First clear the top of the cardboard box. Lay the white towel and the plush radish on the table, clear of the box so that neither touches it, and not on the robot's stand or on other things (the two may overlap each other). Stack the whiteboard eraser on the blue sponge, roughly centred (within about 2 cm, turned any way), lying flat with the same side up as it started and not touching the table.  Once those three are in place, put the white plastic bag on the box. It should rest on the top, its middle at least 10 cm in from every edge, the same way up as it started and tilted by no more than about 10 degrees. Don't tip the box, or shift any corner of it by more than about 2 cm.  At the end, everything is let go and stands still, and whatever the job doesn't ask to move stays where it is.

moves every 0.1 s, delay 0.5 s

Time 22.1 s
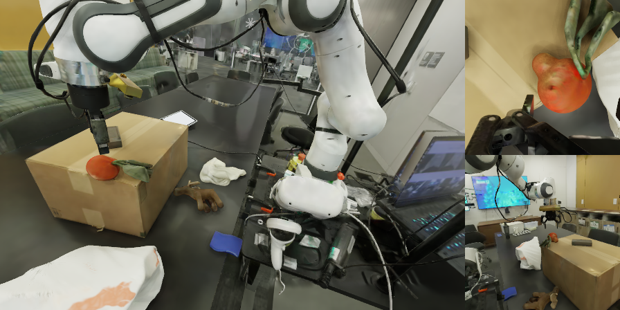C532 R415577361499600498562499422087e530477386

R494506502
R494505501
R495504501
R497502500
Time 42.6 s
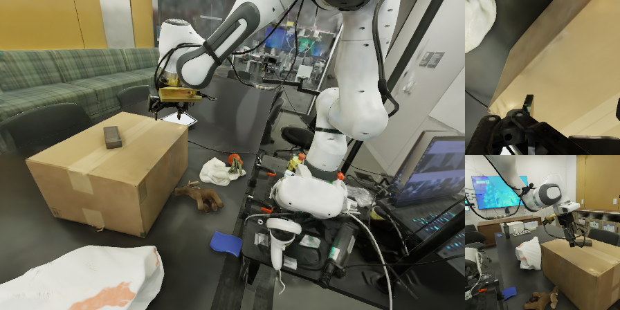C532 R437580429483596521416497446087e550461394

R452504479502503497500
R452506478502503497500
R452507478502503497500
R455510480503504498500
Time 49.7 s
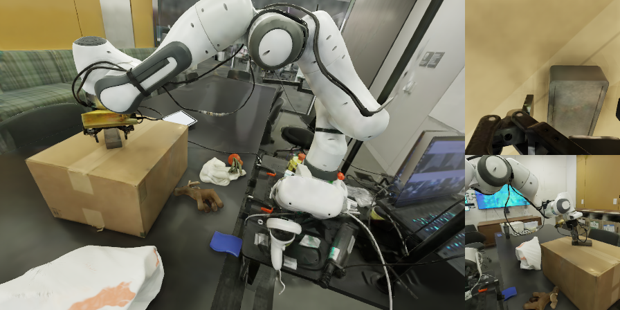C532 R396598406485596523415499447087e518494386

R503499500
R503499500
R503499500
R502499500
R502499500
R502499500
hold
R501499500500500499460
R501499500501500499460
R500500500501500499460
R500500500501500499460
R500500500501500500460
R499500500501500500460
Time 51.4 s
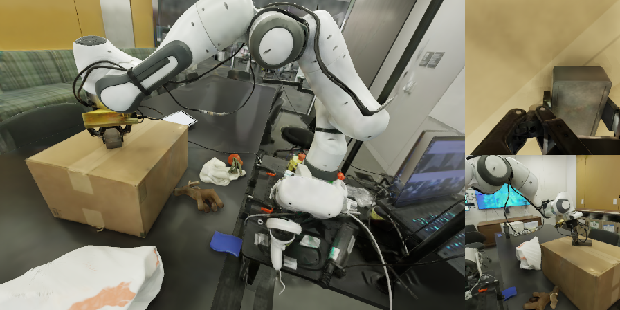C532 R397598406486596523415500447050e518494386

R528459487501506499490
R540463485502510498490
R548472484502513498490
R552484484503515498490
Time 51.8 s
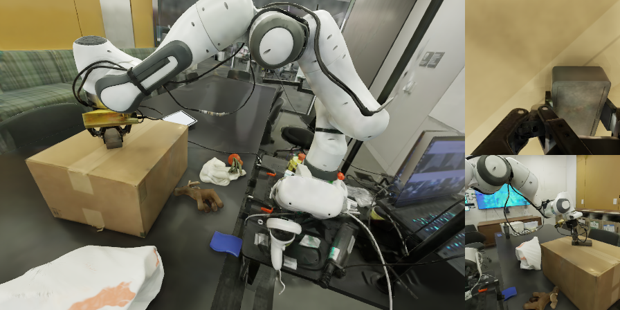C532 R397598406486596523415500447050e519492386

R553491485503516498490
R553494486503516498490
R552495486503516498490
R552496486503516498490
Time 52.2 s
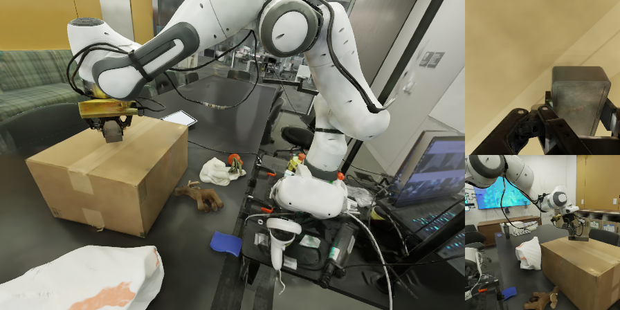C532 R404586400489597523413502451050e524485383

R551496486503516498490
R550497486502516499490
R549499486502516499490
R549499486502516499490
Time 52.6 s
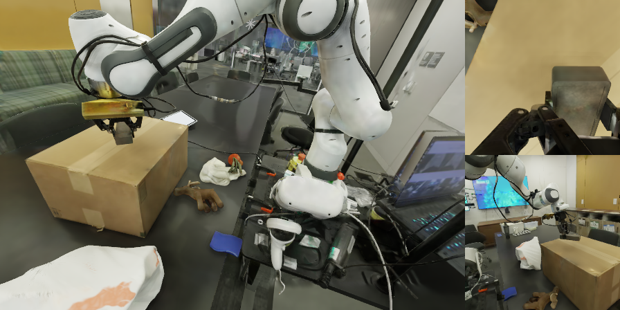C532 R418585394496596526407506463050e531477380

R548501486502517499490
R548502485503517499490
R547503485502517499490
R546505485502517499490
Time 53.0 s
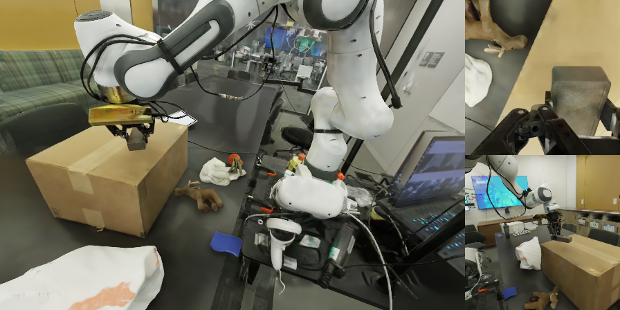C532 R432585387503596527403510476050e538471378

R545507485502517499490
R544508484501517499490
R544511482500518499490
R544512480500518499490
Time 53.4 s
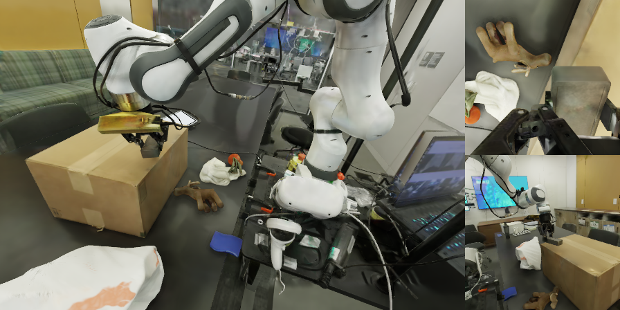C532 R446586381511596527401514491050e543467377

R543513480499518499490
R542515479499518499490
R541517478499518499490
R539518479499518500490
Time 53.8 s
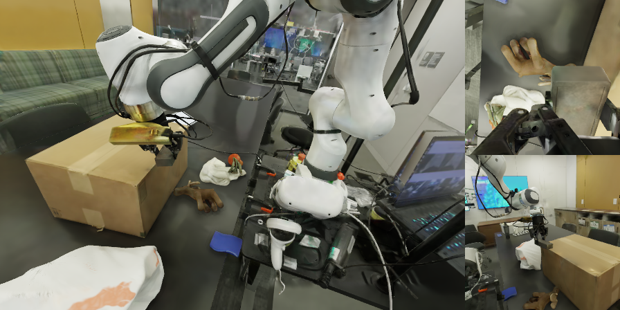C532 R459589376518595527402517505050e548464377

R537521479499518501490
R535524479499518502490
R533526479499518503490
R531529480499518503490
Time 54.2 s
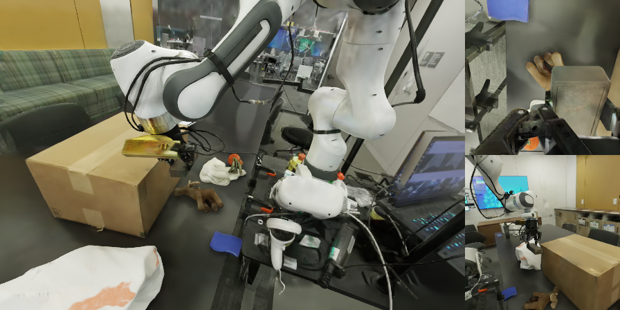C532 R472594371525594524404521519050e551462376

R529531480499518504490
R527533481499517504490
R524537482500517504490
R522540484500517504490
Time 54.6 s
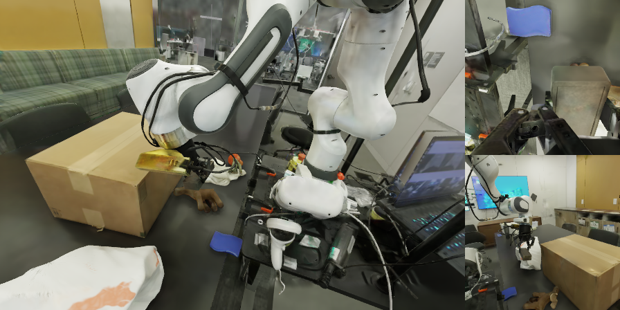C532 R485601365531593520409524533050e552462375

R519543485500517504490
R515547487501515504490
R512550488501513504490
R510551489501512503490
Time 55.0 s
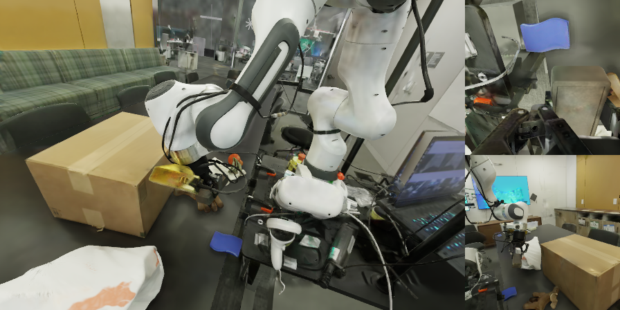C532 R496609360534593515414524546050e552462374

R508553490501510503490
R506555492501507503490
R504556493501505503490
R502555495501504503490
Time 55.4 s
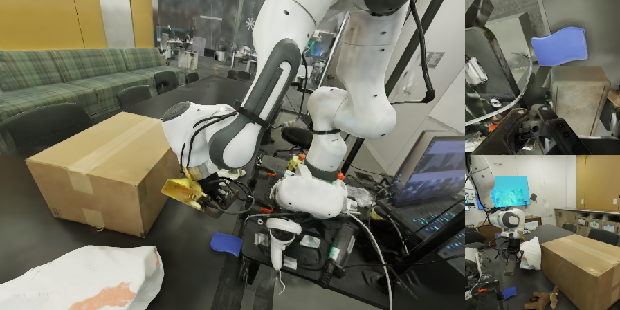C532 R503620356535593511420524555050e549465371

R498552496501504503490
R494546496500504503490
R491540496500504503490
R490534497499503503490
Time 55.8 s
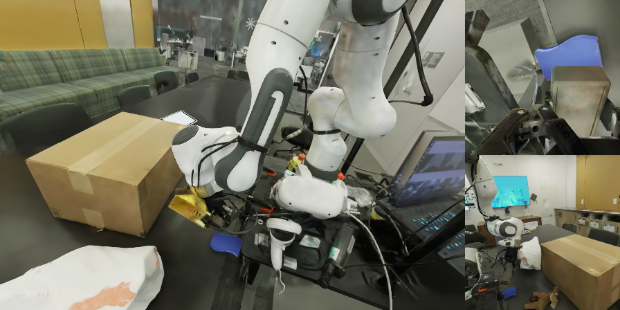C532 R509634354535593509423523559050e543471365

R489529497499503503490
R489525498499503503490
R489522498498502503490
R489520498498502503490
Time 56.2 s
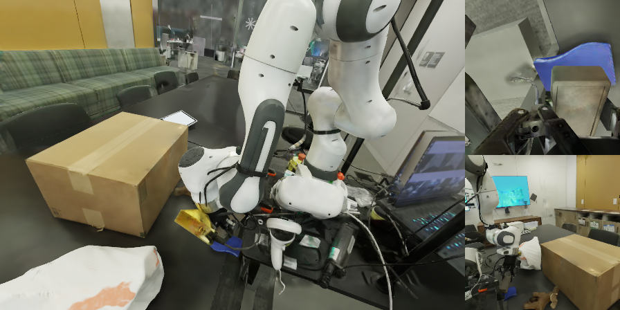C532 R512645353535593511424522560050e537478361

R490519498498502503490
R490519498499502503490
R490518498499502503490
R490516498499502503490
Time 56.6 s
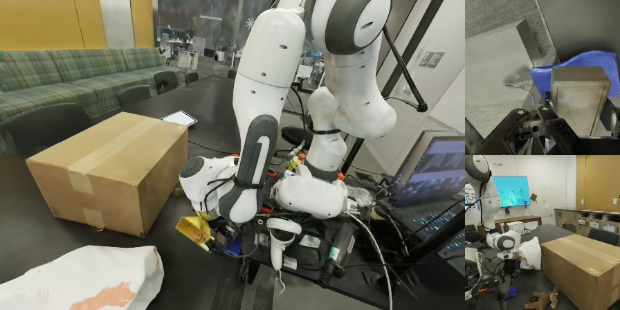C532 R513651353535593511424522561050e534483358

R489513499498503503490
R489511499498503503490
R489509499498502503490
R489509499499502503490
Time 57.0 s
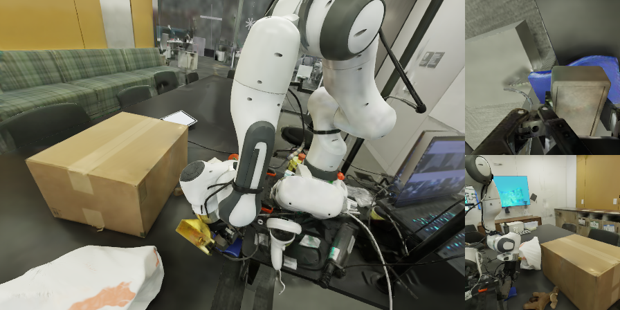C532 R513654352535593511424522561050e532485358

R489509499499502503490
R492508500
R495506500
R497504500
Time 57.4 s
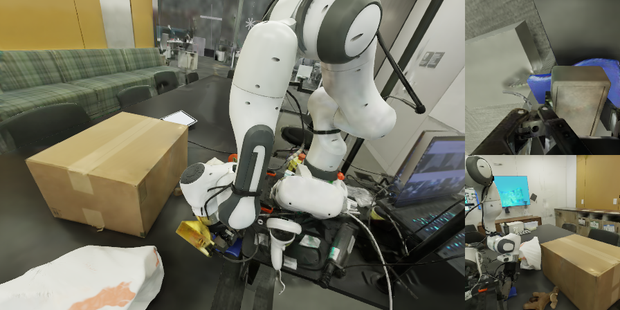C532 R513655352535593510424522561050e531487357

hold
hold
R501498499
R501498500
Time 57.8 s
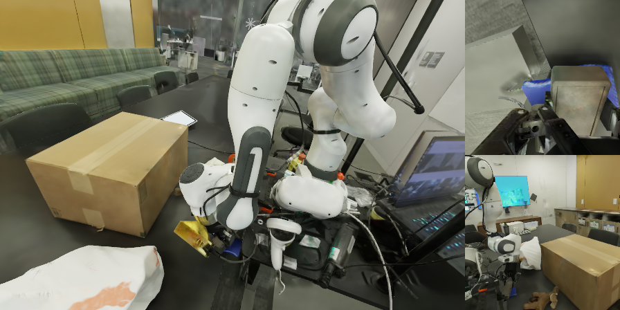C532 R511657352533594509424521562050e530488358

R501498500
R501498501
R501498501
R501498501
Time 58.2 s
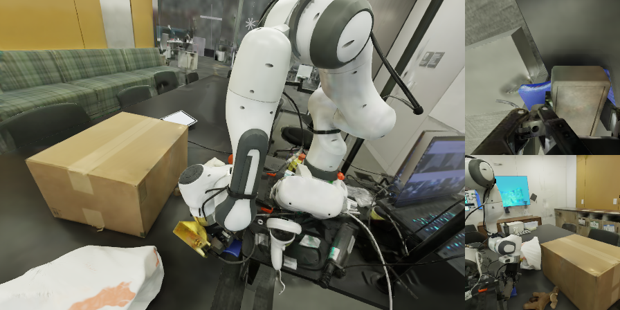C532 R510657352533594509425521562050e530489358

R501498501
R501498501
R501498501
R501498501
R501498501
R501498501
R501498501
R501498500
R500498500
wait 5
R500500500500500500522
R500500500500500500522
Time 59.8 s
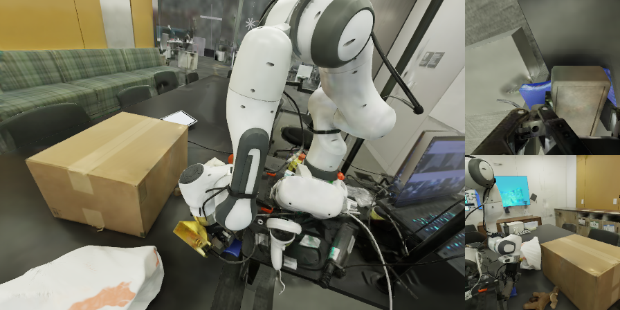C532 R510657352533594509424521562050e530488358

R500500500500500500522
R500500500500500500515
R500500500500500500505
hold
hold
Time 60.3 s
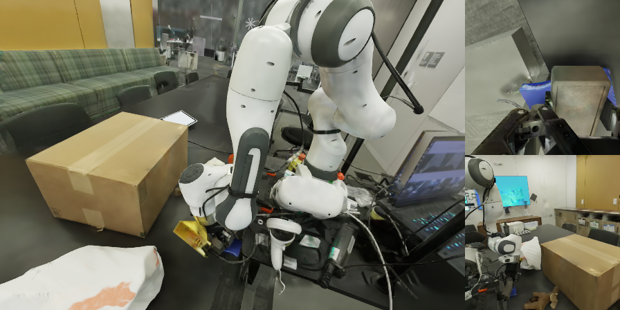C532 R510657352533594509425521562057e530488358

R496478501500499500515
R492456502500498500516
R486439501500492499513
R483429499500485499500
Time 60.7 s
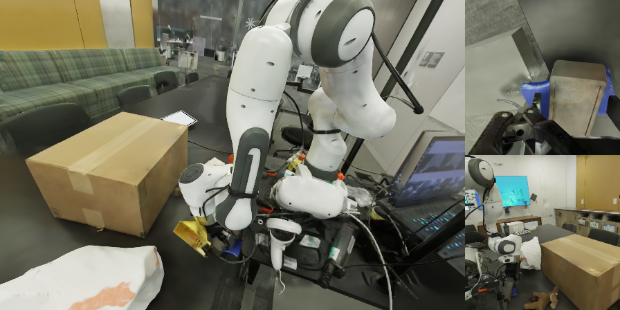C532 R510657352533594509425521562072e530488358

R478429495500478499500
R476434493501474499500
R474442489502473499500
R470450485502472499500
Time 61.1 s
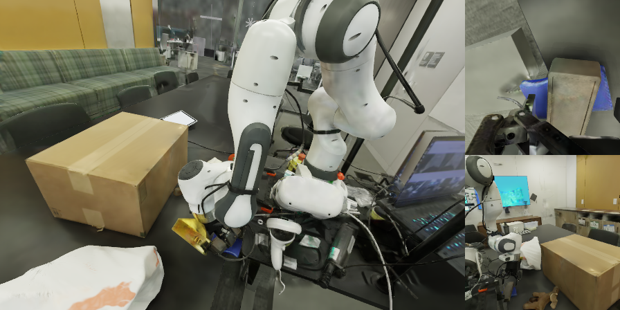C532 R508650352532594509423521561087e534483359

R464458482501472501500
R460464480500472502500
R459470480499473503500
R459474480499474504500
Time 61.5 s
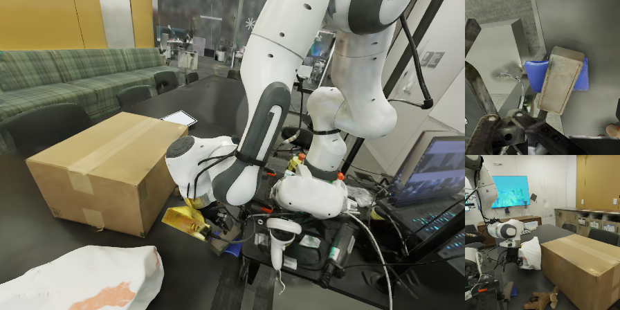C532 R501630348529594515411521541087e543472362

R468482485500480503500
R469484483499480503500
R467485481498479502500
R472488484499482502500
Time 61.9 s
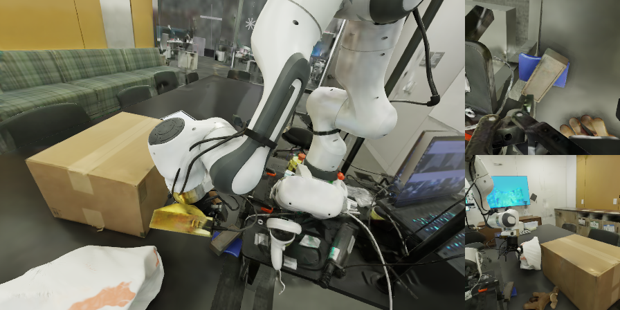C532 R491618341522596519403519514087e549467364

R468488481498481502500
R465489479498479502500
R469492483498483501500
R465494481498482501500
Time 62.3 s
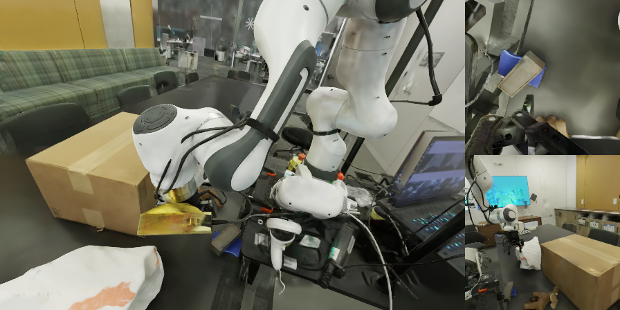C532 R482612334514597519402515492087e550467363

R461496479497480501500
R465500483498483501500
R462501480498482501500
R459502478497480501500
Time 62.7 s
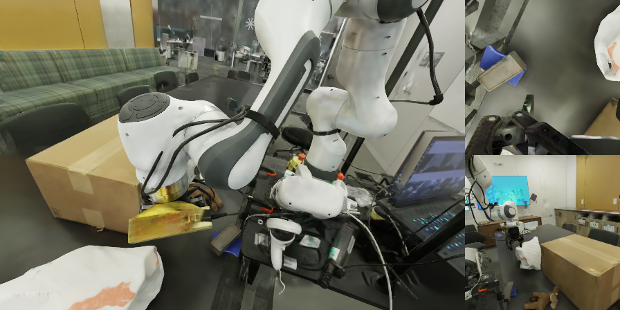C532 R475607327507598516405512473087e549467363

R464503481498483501500
R461503478497482500500
R458504476496481500500
R463505479497484499500
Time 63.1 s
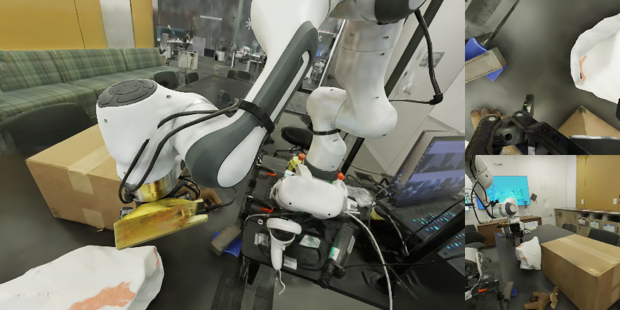C532 R467603321503599513411508455087e548468363

R461506477496483499500
R459506475496481498500
R464506478496484497500
R463507477497488497500
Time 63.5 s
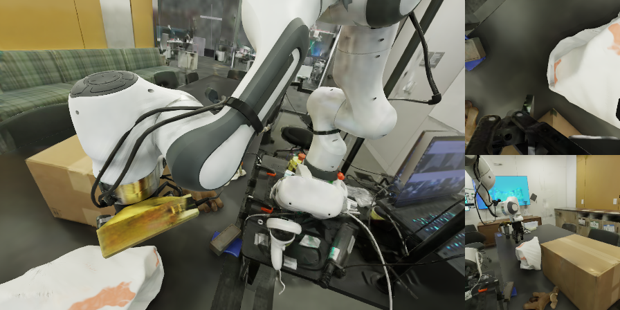C532 R459601314499600508421504438087e544471362

R463508478498491497500
R464508478498492497500
R466509480498494497500
R472510485498496497500
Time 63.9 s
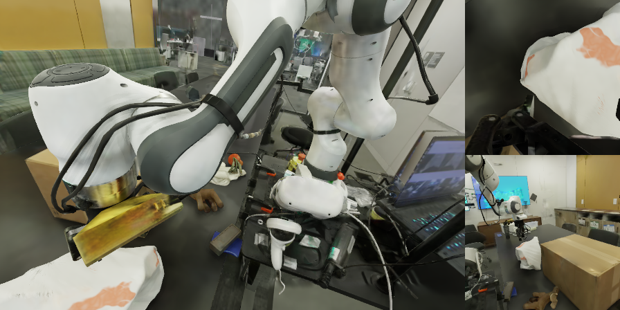C532 R450600307498600503435501424087e539476361

R475510489499498498500
R479510492
R481509493
R483508494
